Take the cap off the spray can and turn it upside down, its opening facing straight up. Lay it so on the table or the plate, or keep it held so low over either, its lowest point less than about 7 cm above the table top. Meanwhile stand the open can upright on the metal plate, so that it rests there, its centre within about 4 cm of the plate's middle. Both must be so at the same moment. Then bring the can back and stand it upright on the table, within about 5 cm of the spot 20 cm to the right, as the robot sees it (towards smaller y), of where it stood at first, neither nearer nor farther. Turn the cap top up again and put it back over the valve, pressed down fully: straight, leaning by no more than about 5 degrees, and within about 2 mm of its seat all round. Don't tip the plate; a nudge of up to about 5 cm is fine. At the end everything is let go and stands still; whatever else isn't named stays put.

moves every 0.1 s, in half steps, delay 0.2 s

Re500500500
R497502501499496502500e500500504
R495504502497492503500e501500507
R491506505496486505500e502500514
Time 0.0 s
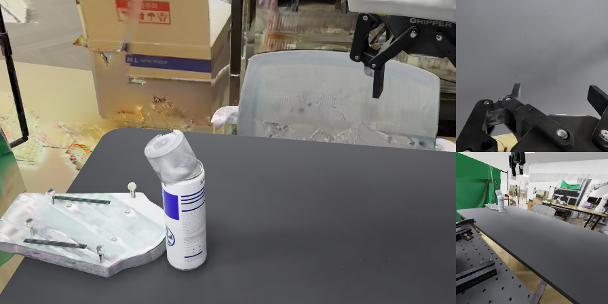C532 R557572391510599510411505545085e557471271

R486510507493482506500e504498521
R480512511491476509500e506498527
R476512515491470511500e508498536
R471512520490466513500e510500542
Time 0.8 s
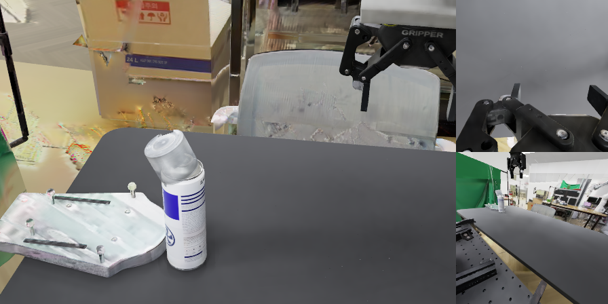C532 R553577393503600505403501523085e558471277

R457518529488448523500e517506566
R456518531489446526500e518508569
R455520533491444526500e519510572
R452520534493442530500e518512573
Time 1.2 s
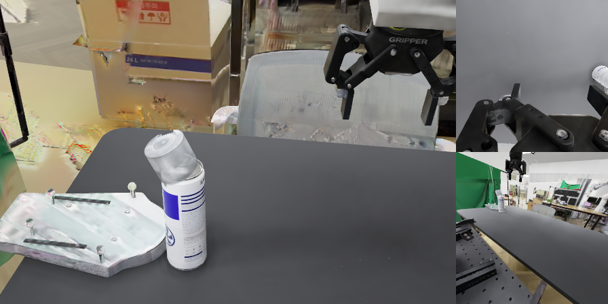C532 R548580395493600499400493499085e560471284

R450520535494440533500e519514576
R450520535497438536500e519518576
R449520536499438537500e520520579
R448520538503438538500e520522579
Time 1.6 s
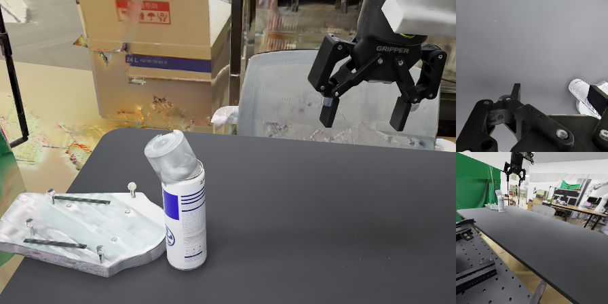C532 R541584399480598493406479471085e562473293

R447520540506438540500e522526580
R448518543508438541500e523528578
R448516543512440542500e523530578
R448514545514442543500e523534576
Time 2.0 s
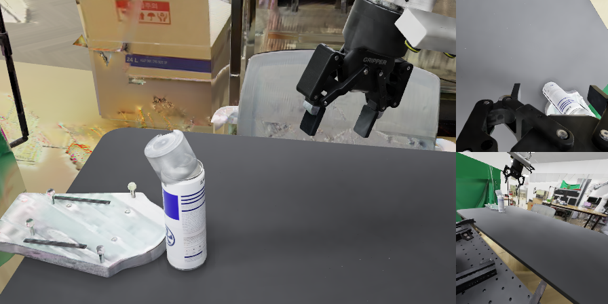C532 R534589402467594487424466445085e564476302

R448514545517444545500e524536574
R449512545519444546500e524538574
R452510544523446547500e523540571
R454510545525450548500e524542570
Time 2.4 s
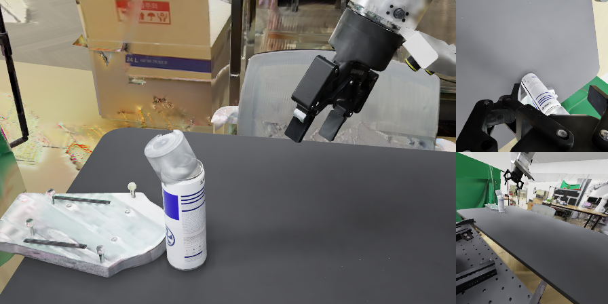C532 R527593406454587483450459424085e566480312

R456508546527452547500e524542565
R458508545528456545500e523544562
R460504546528458545500e522544560
R461502544529462543500e521544557
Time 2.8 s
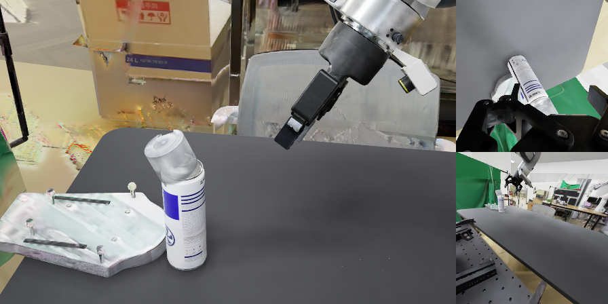C532 R521596411442579480478461410085e568484320

R465502544530466542500e520544553
R468500543530468542500e520542548
R471500540531472540500e519542546
R474498539530474537500e519540541
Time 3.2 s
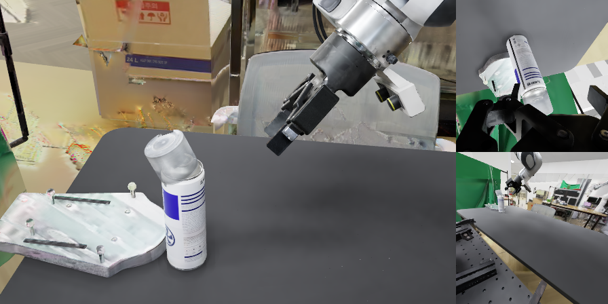C532 R515599415432570479500472404085e570489327

R477496538529478534500e518538539
R480494535526480531500e518534534
R481492533525482528500e516532529
R484490530521486527500e515528526
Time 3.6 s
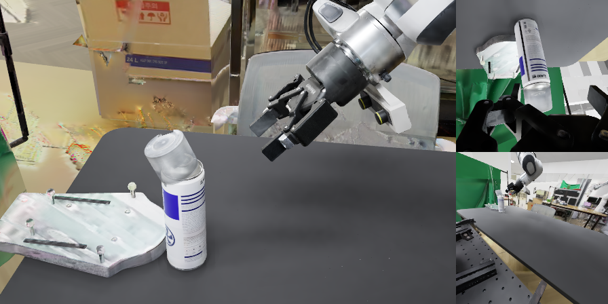C532 R512601418425563480514486402085e572494331

R486488527518488523500e513524521
R489488524515490520500e512520516
R494486519512494516500e511516514
R495484515508496512500e509510509
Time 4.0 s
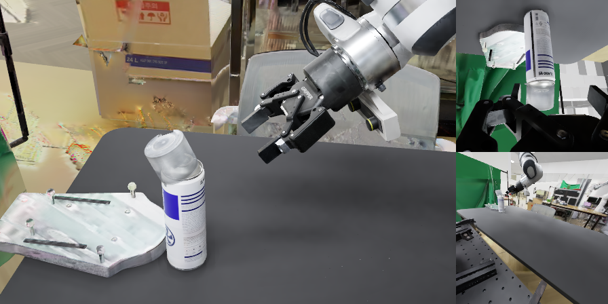C532 R510602421421558480521495402085e573497334

R496482514506498511500
R497482512505498509500
R497482512505498509500
R500486509503498508500
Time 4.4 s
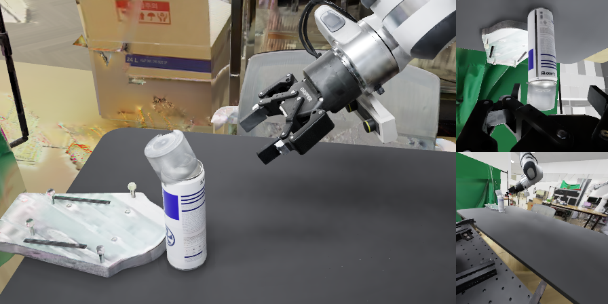C532 R509601421420557481522498403085e573498335

R499492506
R500498504
hold
hold
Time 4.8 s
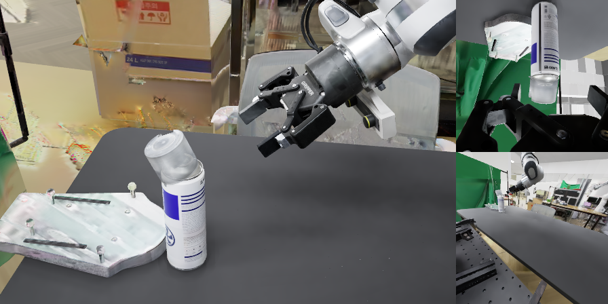C532 R510599423418554481523500403085e574498335

hold
hold
hold
hold
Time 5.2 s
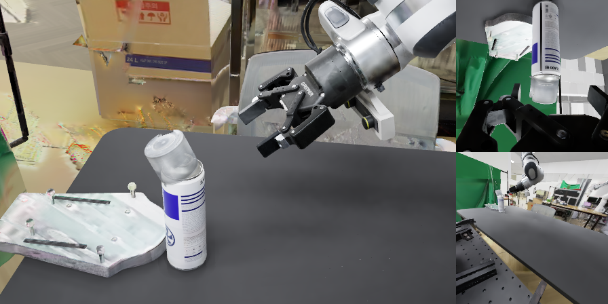C532 R509600423418554481523500403085e574499336

hold
R491500496498500505500
R479502493494502513500
R465504491491502525500
R455508489487502534500
R449510486484502541500
R448512490485502544500
R447510492485502544500
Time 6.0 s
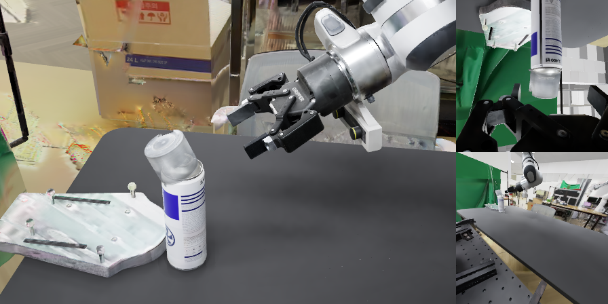C532 R503599420411541479522497403085e576503339

R444510493486502542500
R443508495489502535500
R442508494490502528500
R440510491494500519500
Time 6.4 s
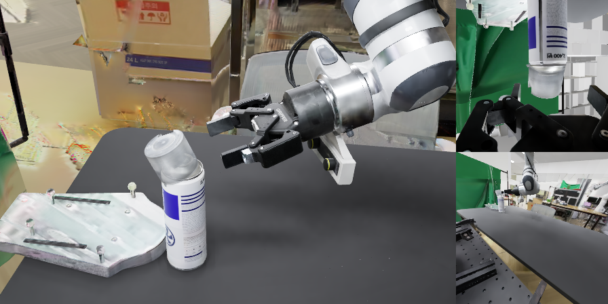C532 R495601418405520478522495403085e578510343

R441510489497500512500
R446510489
R448512490
R457516494
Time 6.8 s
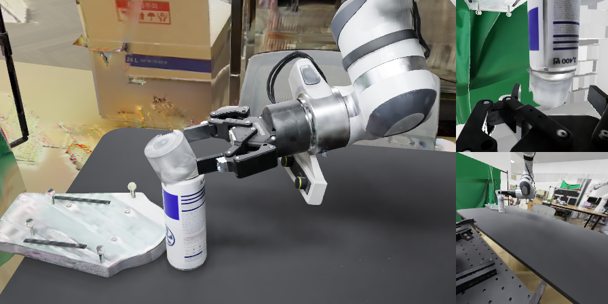C532 R486601417403510477522494403085e578515346

R465518495
R477518498501502494500
R485518500501502494500
R491518500501502494500
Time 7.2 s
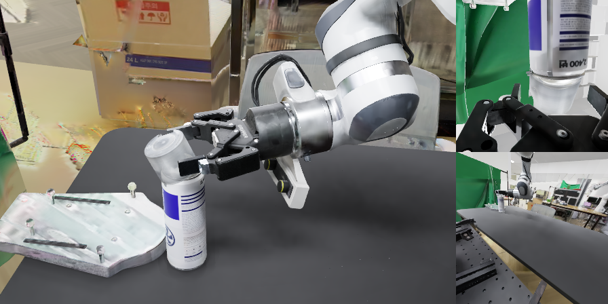C532 R482601416403509477523494403085e577516347

R493518501501502494500
R493518501
R493518501
R492514499
R493510497
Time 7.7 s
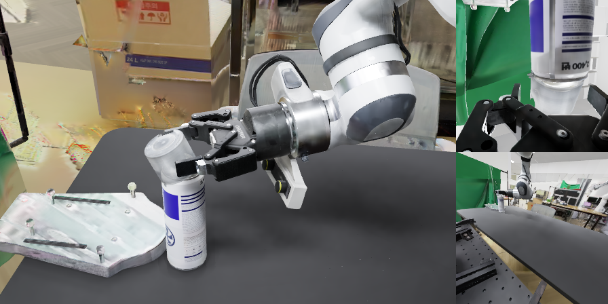C532 R481602416403510477522494403085e576516347

R497506497
R502504496
R503502497500500500460
R503500497500500500460
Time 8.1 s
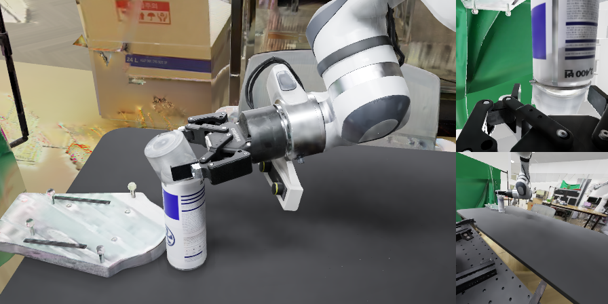C532 R480603416403511477522494403085e576516347

R502500496500500500460
R502500496500500500460
R497480497500500500460
R495460496500500500460
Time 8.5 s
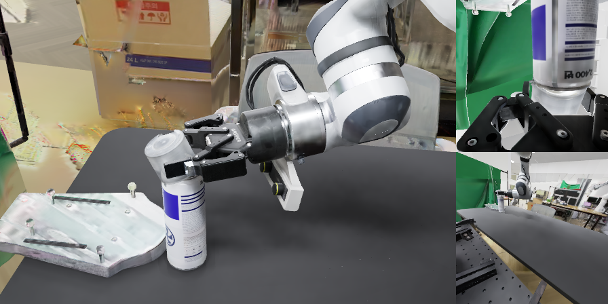C532 R480603416403512478522494403059e576516347

R493438495500500500460
R490420493500498500460
R492422488
R496430485
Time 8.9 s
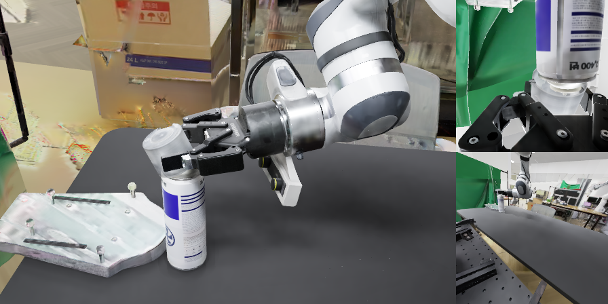C532 R479599418403511478521496402059e575514346

R501450483
R504468482494498499490
R505478483494498499490
R505484485493498501490
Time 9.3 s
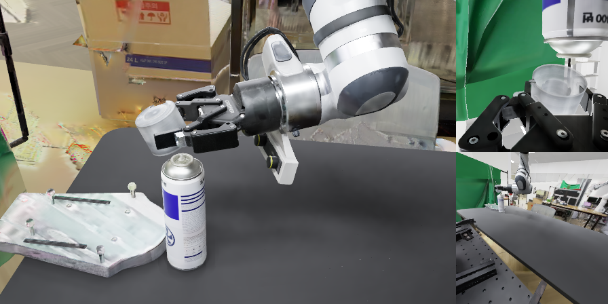C532 R478592418403512478522497402059e574510344

R506484487493498501490
R506482487493500501490
R507482490
R506484492
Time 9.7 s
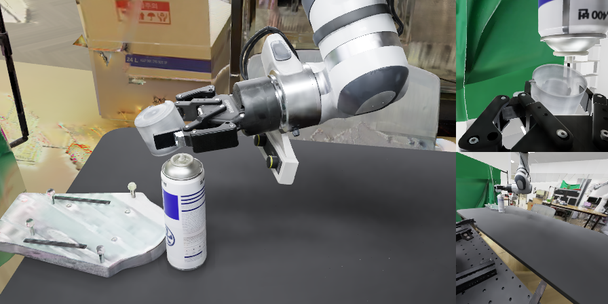C532 R478592417403512478522495403059e574509344

R504488495
R502494496
hold
hold
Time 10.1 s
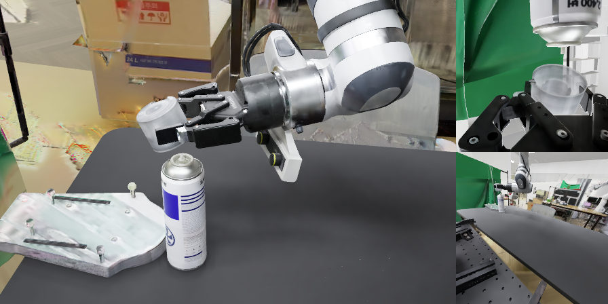C532 R479590416403511478522493403058e575508343

R497504501
R498502504
R498502504
R498502504
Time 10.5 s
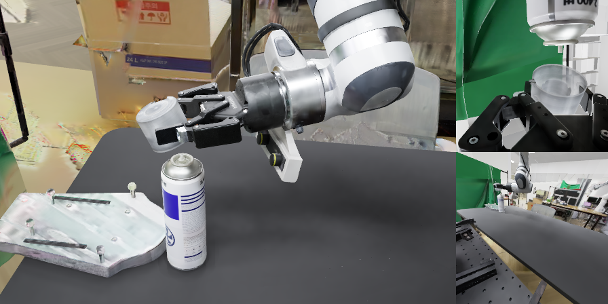C532 R479590415403511478522493403058e575508342

R498502504
R498502504
R498502504
R516504514497500497490
R533504523490502493490
R557506538481504487490
R577508547474504484490
R565506535480502487490
R570508535479500484490
R572510536477500483490
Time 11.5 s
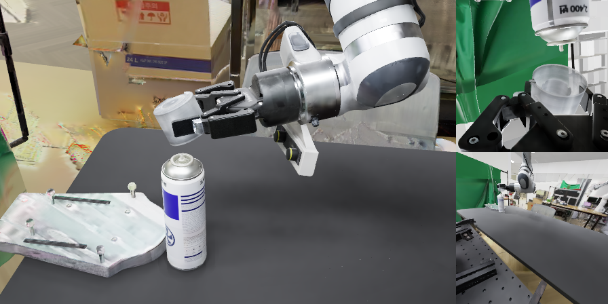C532 R487590421403514481516483403058e577508342

R559512530479498484490
R562512534479500484490
R563514535478500486490
R554514531480498487490
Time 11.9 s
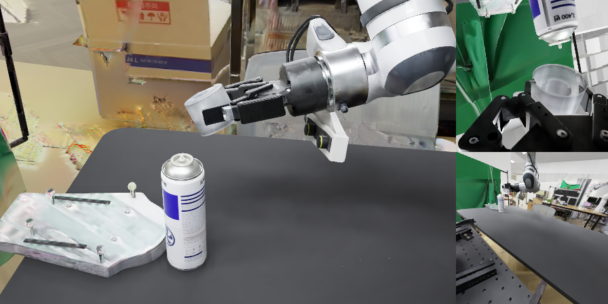C532 R496590426403518482512472405058e579508342

R546514525483498488490
R530514516446506485490
R516514509407514478490
R507514503379520473490
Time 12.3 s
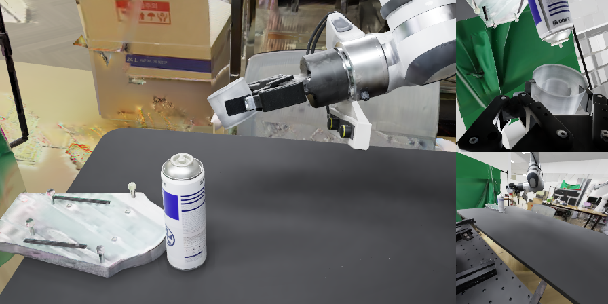C532 R503590430404521483507460409058e580509343

R503514503364524471490
R498512504359526468490
R496508505356528469490
R495506507354530468490
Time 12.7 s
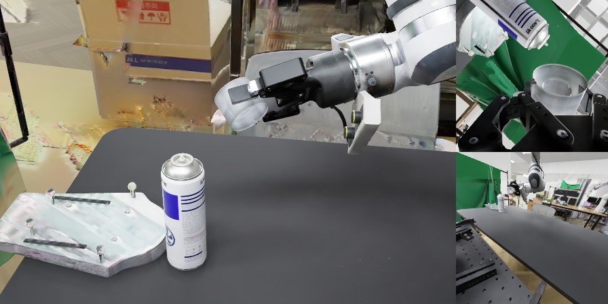C532 R504591429404521482490413452058e579510343

R498504505354530468490
R498502505354530468490
R500500504352530468490
R500500504352530468490
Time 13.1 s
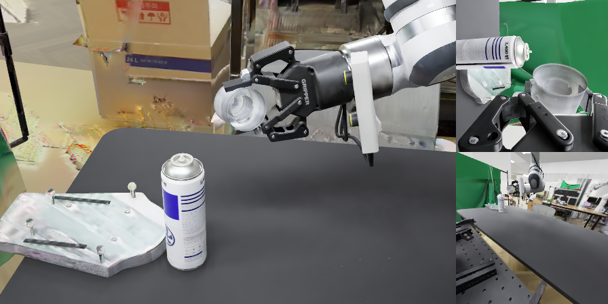C532 R504592429404521481474407525058e577510344

R498500504352532468490
R506524507388526472490
R511550509422518474490
R517574512446514478490
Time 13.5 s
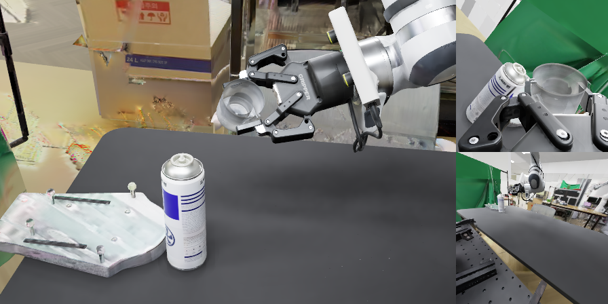C532 R504592430404521481473450582058e575511344

R521596518457512479490
R519604521465510480490
R517610525468510479490
R518612528468510477490
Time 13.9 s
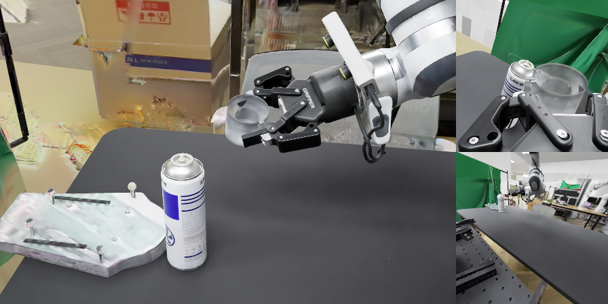C532 R507601430405524483476473593058e574513346

R518614528468508477490
R519614526472506479490
R517618525475506478490
R516606523480504480490
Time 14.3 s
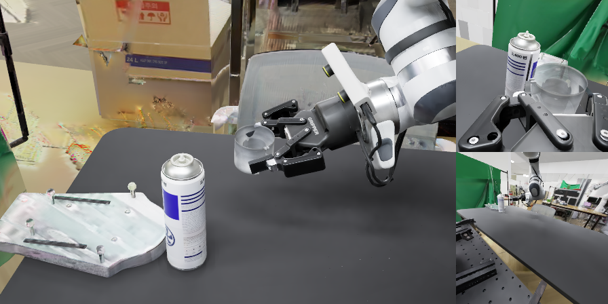C532 R510615433405528485481488598058e574521350

R513606519483500484490
R512606518489498486490
R511604516492498488490
R509600515494496489490
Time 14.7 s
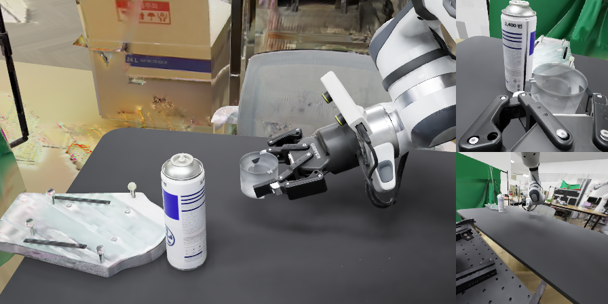C532 R512627434406531486484497599058e574529353

R506586511496496489490
R502570510496494489490
R500554509498494490490
R501542507499494488490
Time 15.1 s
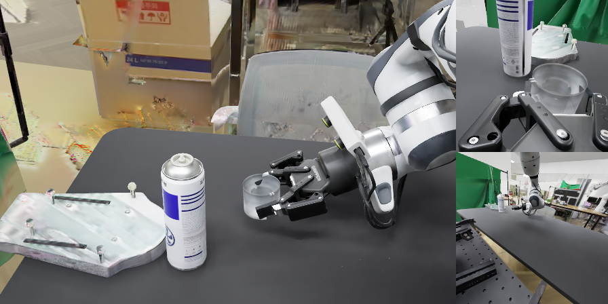C532 R513638435406531486485499599058e574537355

R500534504499494488490
R501528503499494488490
R501526503498494490490
R502526501498494490490
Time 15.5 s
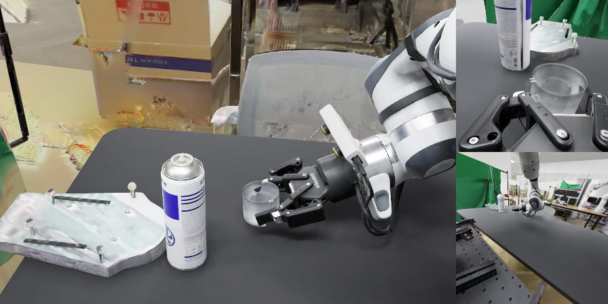C532 R513640436406531486485498599058e574540355

R502526501498496490490
R502522501498496490490
R501514503499498493527
R501508503499498497527
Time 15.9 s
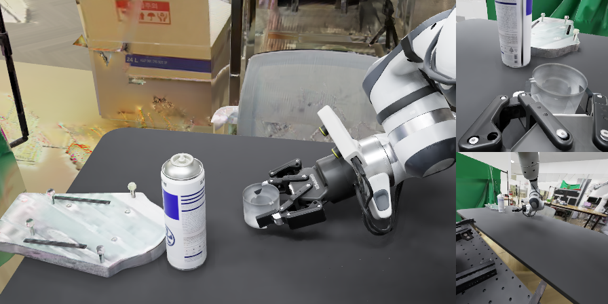C532 R513642436407534485483499599058e573541355

R504502502498500499527
R504500500500500500520
R507476499500500500511
R509450500
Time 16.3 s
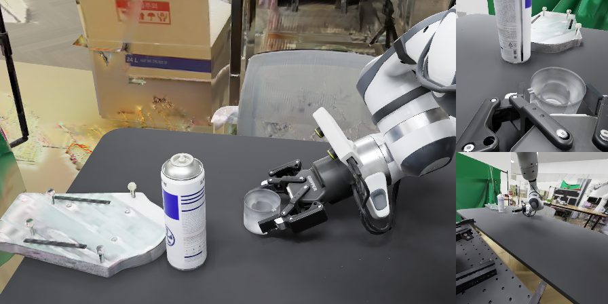C532 R513644436408536484482500598083e572542356

R505418493500498500500
R505390485500494500500
R495372461499484497500
R488366438499476493500
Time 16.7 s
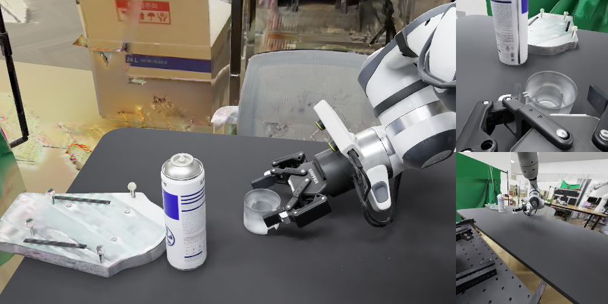C532 R514638439408536484482499598085e572539355

R479380423500472491500
R472396415500470489500
R474422421500474491500
R481442428499480493500
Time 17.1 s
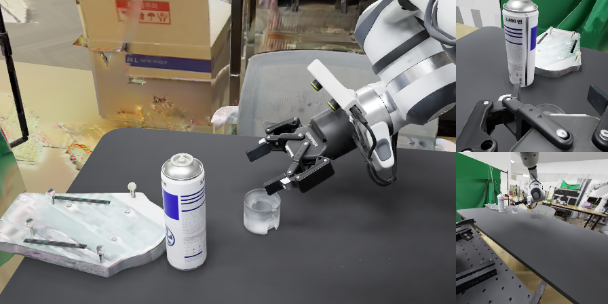C532 R511621434413540473470499595085e570529353

R492464444497488497500
R502478455496494500500
R507484464
R507486468
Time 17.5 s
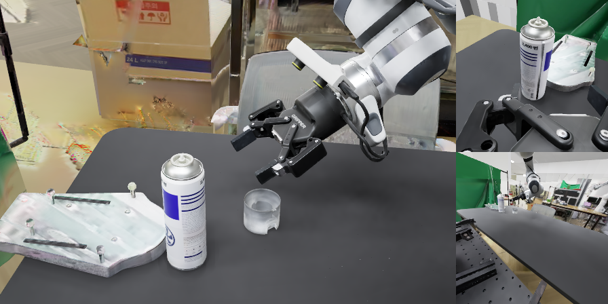C532 R508616429417544466462499593085e567522351

R504484471
R503482473
R502484477
R502488481
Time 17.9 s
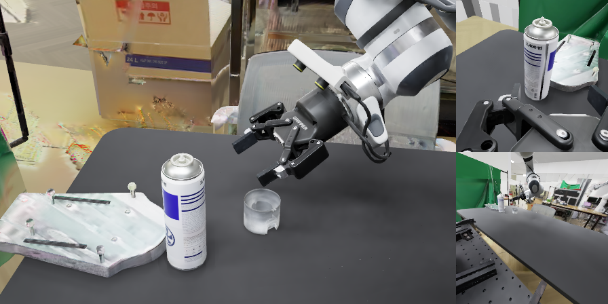C532 R509615428417543465462501592085e567521350

R503494488
R502498495
hold
hold
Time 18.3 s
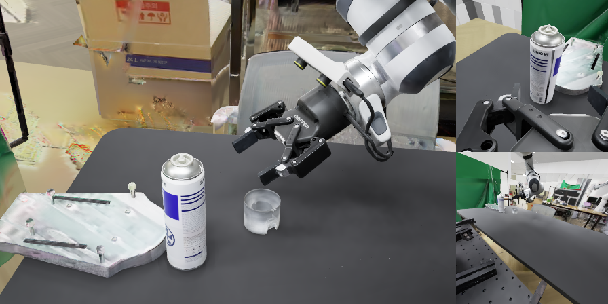C532 R509613425417543465462502592085e567519349

R498502504
R496502505
R496500505
R496500505
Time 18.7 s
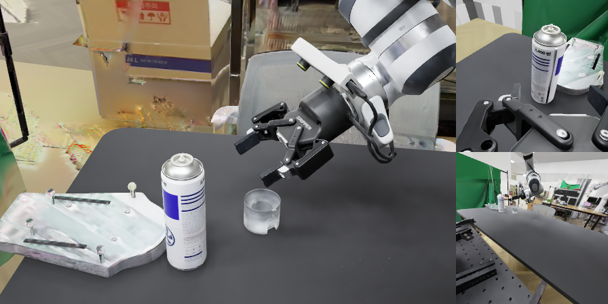C532 R509614425417543465461501592085e568518349

R496500505
R496500505
R496500505
R498502505
R498502505
R498502504
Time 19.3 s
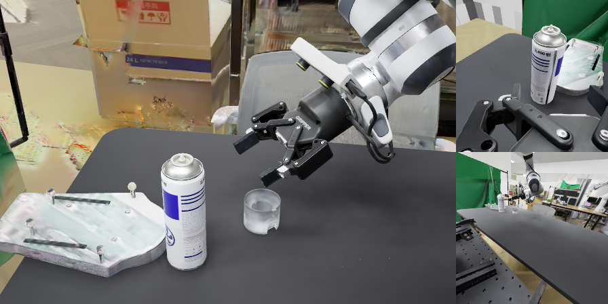C532 R509614425417542465461501592085e568518349

R500502504
R480508496
R462512487
R436516476
R419524466
R430522469
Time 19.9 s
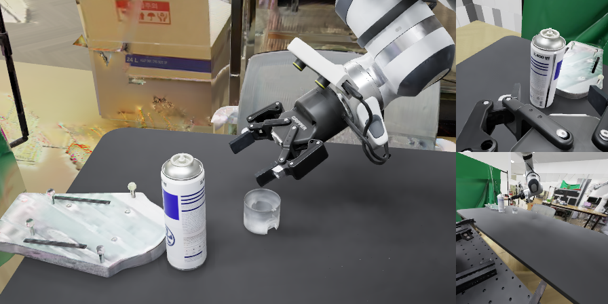C532 R505613424416540465461500592085e566519349

R428522464502500495500
R429518462502502495500
R449510471504502495500
R456506470504502495500
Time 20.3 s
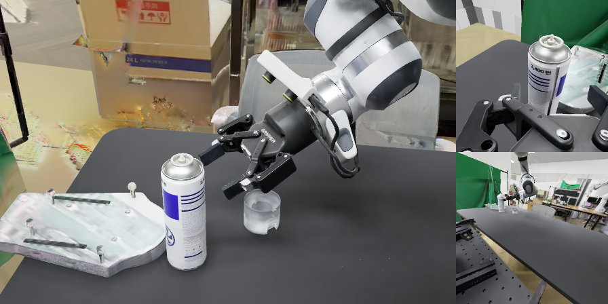C532 R493617420416540464461501592085e563518349

R460504471503502493500
R469502476503502493500
R475502478503502493500
R486500483502502495500
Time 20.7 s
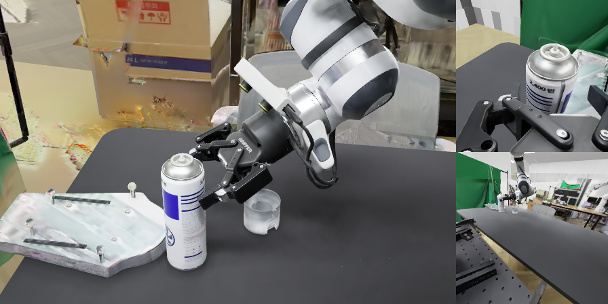C532 R486618417416540464461500592085e560518349

R495500487502502495500
R500498489502502495500
R501500492502502495500
R503498493502502495500
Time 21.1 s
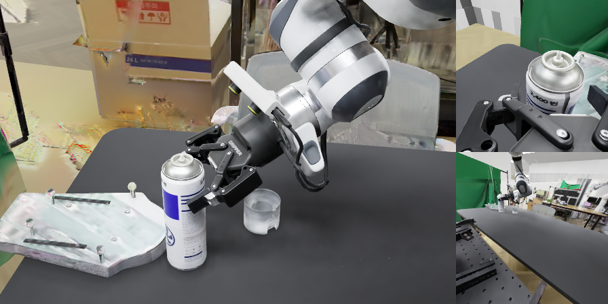C532 R484618416416540464461501592085e559517348

R503498493502502495500
R501498492502502495460
R499498493503502497460
R498500495503500497460
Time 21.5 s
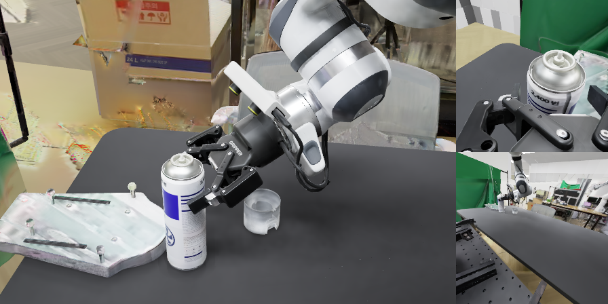C532 R484618416416541465462501592083e558516348

R500502496501500498460
R503484499501500498460
R506466501500500500460
R509436500500500500460
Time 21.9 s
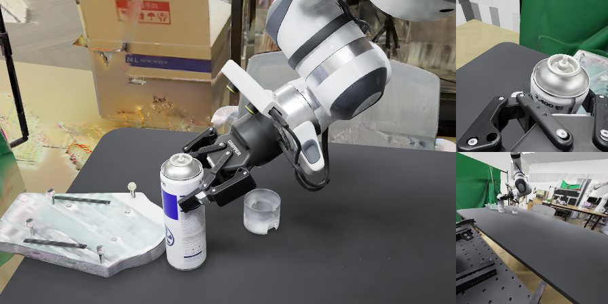C532 R484618415416543465462500592062e558513346

R509408500499500502460
R510396498
R510392493
R509410491493500501490
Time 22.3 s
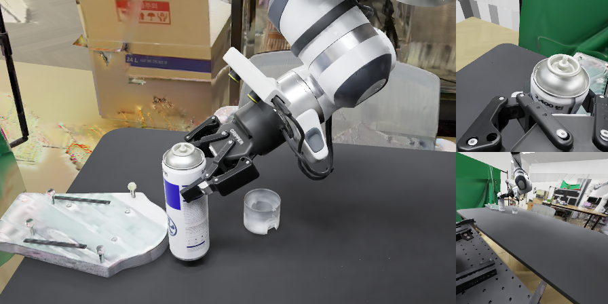C532 R485610415417544467462497592062e558508343

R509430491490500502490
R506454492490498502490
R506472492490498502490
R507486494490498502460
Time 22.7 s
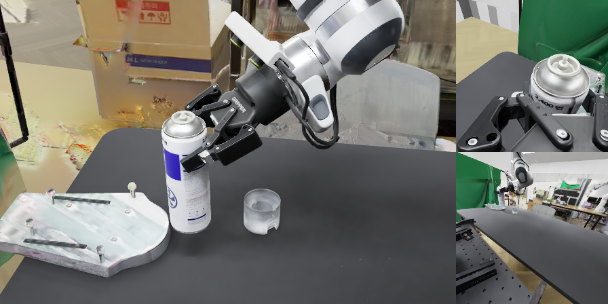C532 R485599415417545467462497593056e558503339

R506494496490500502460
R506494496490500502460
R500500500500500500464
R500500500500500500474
